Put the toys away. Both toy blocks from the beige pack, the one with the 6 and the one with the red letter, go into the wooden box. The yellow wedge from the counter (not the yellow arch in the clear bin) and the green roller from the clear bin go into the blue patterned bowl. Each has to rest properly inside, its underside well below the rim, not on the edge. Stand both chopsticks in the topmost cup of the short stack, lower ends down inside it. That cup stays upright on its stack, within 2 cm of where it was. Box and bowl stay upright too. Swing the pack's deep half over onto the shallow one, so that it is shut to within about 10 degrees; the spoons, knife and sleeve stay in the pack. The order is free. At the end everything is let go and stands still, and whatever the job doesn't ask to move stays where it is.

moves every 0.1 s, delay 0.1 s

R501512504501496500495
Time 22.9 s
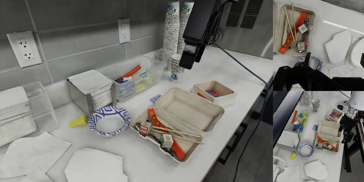C532 R525532320481597487452479415088e654456298

R502524507503491501495
R502537511504487501490
R503544514505485501494
R504546516506484501490
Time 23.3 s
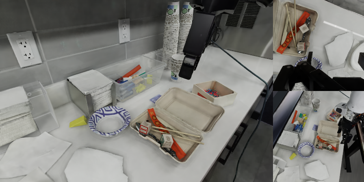C532 R525538321482597487459481411080e653456299

R504546517506483501495
R505545516507483501491
R505545516507482502494
R504544515507482502490
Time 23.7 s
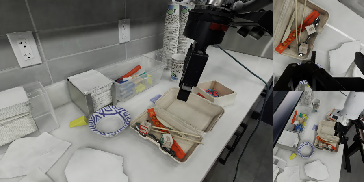C532 R526552325483598490474485405069e649456300

R504544514506482502494
R504544514506483501491
R503544514506484501495
R502543512506485501493
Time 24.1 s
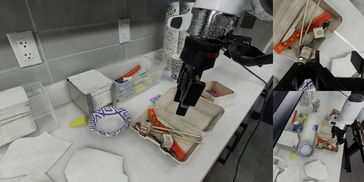C532 R527563329483598492488489401060e645456302

R501541511505486501500
R500537509504488501495
R499532508504490501500
R499522506503493501500
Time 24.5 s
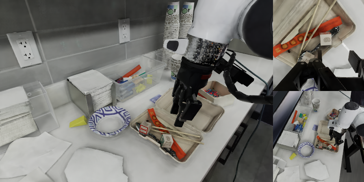C532 R528577332483598494502494400051e638457305

R498518504503495501500
R498515504502496501500
R499514504502496501500
R500510503502497501500
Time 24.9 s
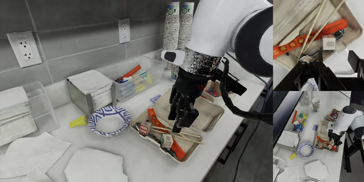C532 R527583332483598494505495400050e635457307

R500509503502497501500
R499508503502498501500
R499508503
R499507503
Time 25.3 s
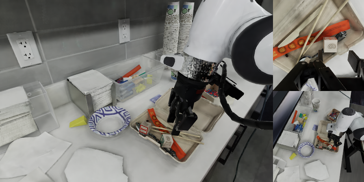C532 R527586333483598495507496400050e632458308

R499508502
R499508502
R500506502
R500504502
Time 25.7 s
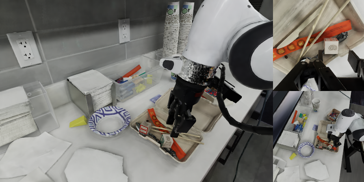C532 R527588333483598495507496400050e631458309

R500501502
R501500502
R501499502
R501499502
R501499502
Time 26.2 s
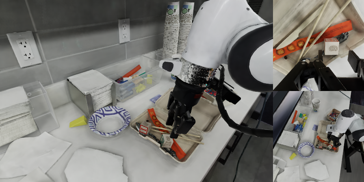C532 R526589333483598495507496400050e630458309

R501500502
hold
hold
hold
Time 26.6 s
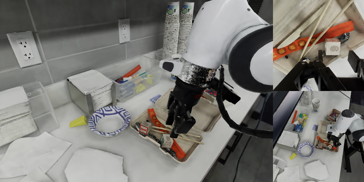C532 R526589333482598496508497400050e630458309

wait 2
R501504499
R501510498501500500500
R500515498
R499519498
R497516499
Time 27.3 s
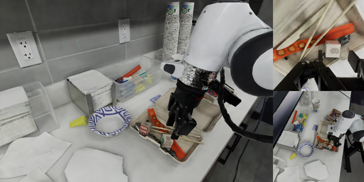C532 R527591333482598497509498400050e629458309

R496515499
R495514499
R495512499
R495512499
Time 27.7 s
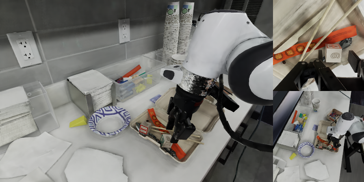C532 R527595333482598497509498400050e627459310

R495512499
R495510499
R495510499
R495509499
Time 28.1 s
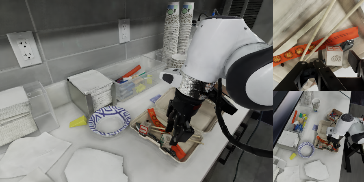C532 R527597333482598497509499400050e625460311

R495507499
R495506499
R495504500
R495503500
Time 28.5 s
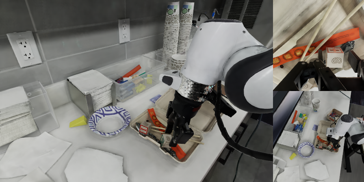C532 R527599333482598497509499400050e624460311

R495503500
R495503500
R495503500
R495502499
R496501499
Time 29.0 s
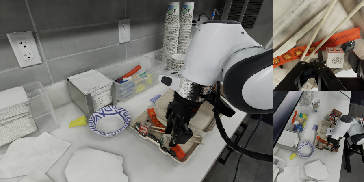C532 R527599333482598497509499400050e623460311

R498500499
hold
hold
hold
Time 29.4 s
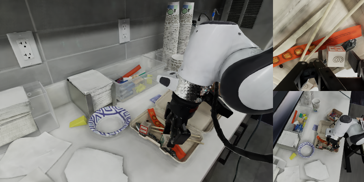C532 R525599333482598497509498400050e622461312

hold
hold
R502499501
R502499501
R502499501
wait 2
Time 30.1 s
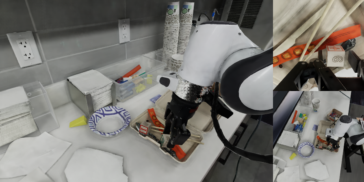C532 R525599333482598497508498400050e622461311

hold
hold
R501499500501500500460
R501499500501500500460
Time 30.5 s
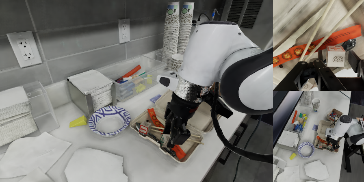C532 R525599333482598497508498400049e622461312

R501499500500500500460
R501499499500500500462
R501499499500500500471
R501499499500500500472
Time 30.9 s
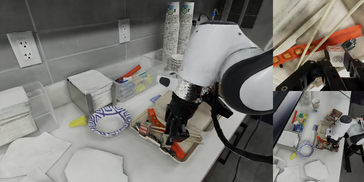C532 R525599333482598497508499400029e622461312

R501499499500500500472
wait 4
R501487500
R502474500
R504462501
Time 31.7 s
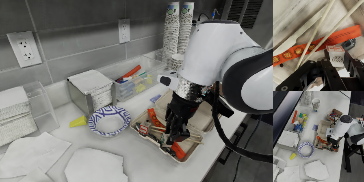C532 R526598333482598497508499400029e624460311

R506453503
R512453509500499499490
R518456516
R525468525501497498490
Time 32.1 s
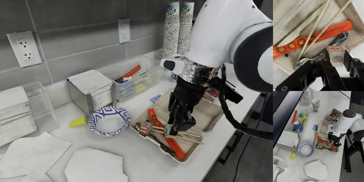C532 R527586333482598497508499400029e633458308

R531478531501495498490
R536490535501494497490
R538496536501494497490
R537499535501493497490
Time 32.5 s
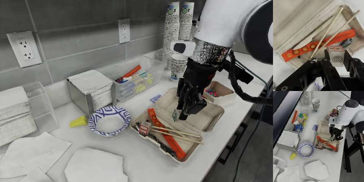C532 R534579340484599498510499400029e641456306

R536500535501493497490
R536499534501493497490
R536499534500493498490
R536498534500493498490
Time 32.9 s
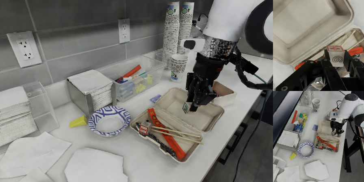C532 R546579351487599498514500401029e646456306

R536498535500493498490
R535498535501493498490
R535498535501493498490
R535498535501493498490
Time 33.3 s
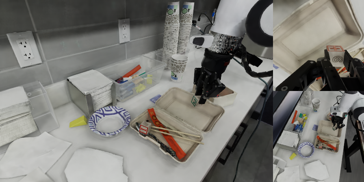C532 R556579361490599498518500402029e649456306

R535498535501492497490
R535498535501492497490
R535498535500493498490
R535498535500493498490
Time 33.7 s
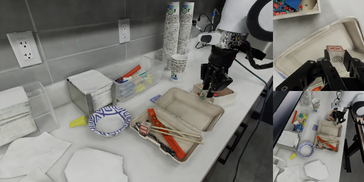C532 R565579370492600499523500403029e651456306

R535498536500493498490
R534498536501493498490
R534497537501493497490
R533497538501493497490
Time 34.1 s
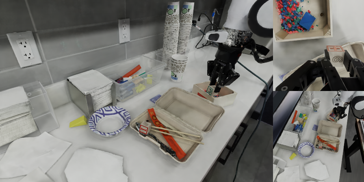C532 R576580379494600499527500404029e653456307

R533496539500493497490
R533497540500493497490
R533498541500493497490
R532504541500493497490
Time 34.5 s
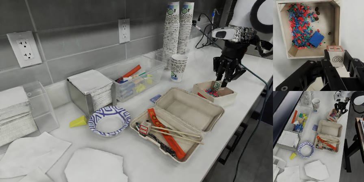C532 R587579389497600500532501405029e654456307

R531511541500493497490
R526522536500494496490
R520530532500495497490
R511536526501496497490
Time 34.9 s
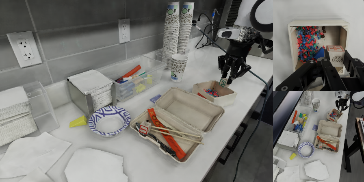C532 R597581397498600499536499407029e653456310

R505536522501496498490
R501529518501497499490
R499525515
R498521514
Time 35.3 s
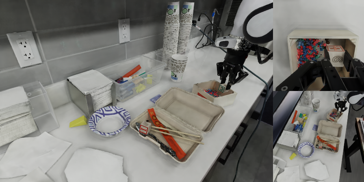C532 R599590400502600499538498407029e647457315

R498519513
R498515512
R498514511
R498513510
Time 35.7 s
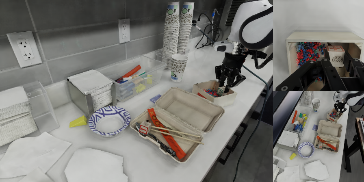C532 R599594400502600499538498407029e644457318

R498514510
R498513510
R498513510
R498513510
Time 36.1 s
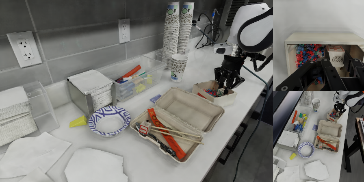C532 R599596401502600499538498407029e643458320

R498511509
R498509509
R498507509
R498505509
